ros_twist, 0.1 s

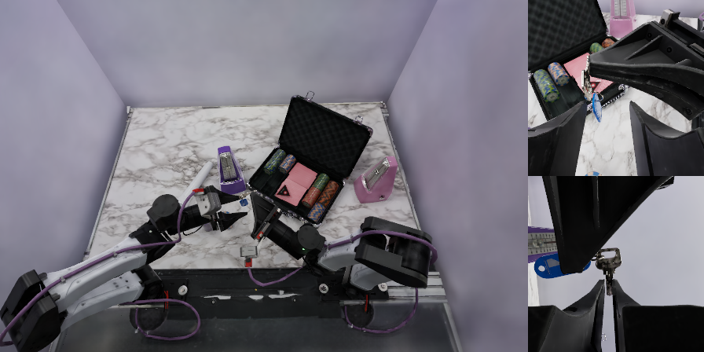R 206 -10 223, 57 79 22, -20 -12 97, 7. L 190 25 207, 34 -94 -5, -94 -33 -10, 43. Camera -124 -47 905, 50 1 -86, -2 -100 -2

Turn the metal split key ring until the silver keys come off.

right_twist: {linear: {x: 0.000, y: 0.000, z: 0.000}, angular: {x: 0.00, y: 0.00, z: 0.00}}
right_gripper: {position: 0.000}
left_twist: {linear: {x: -0.005, y: 0.000, z: -0.003}, angular: {x: 0.53, y: -1.43, z: 0.02}}
left_gripper: {position: 0.043}
